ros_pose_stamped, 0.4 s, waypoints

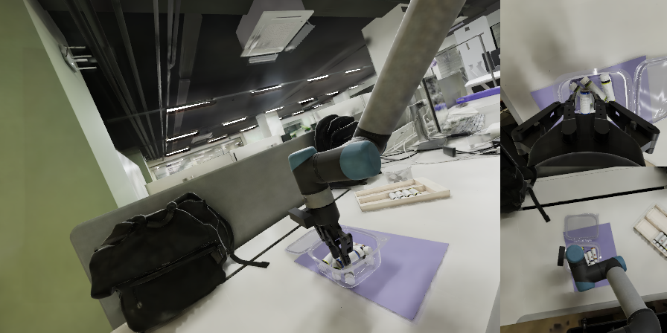R 490 216 63, -1 0 -100, 96 -28 -1, 32. Camera 148 548 404, 89 -46 -6, -45 -81 -37
pose: {position: {x: 0.4902, y: 0.2158, z: 0.0634}, orientation: {x: -0.799, y: -0.601, z: 0.003, w: 0.002}}
gripper: {position: 0.0320}

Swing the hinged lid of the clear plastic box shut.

pose: {position: {x: 0.4921, y: 0.2153, z: 0.0900}, orientation: {x: -0.799, y: -0.601, z: 0.002, w: 0.001}}
gripper: {position: 0.0330}
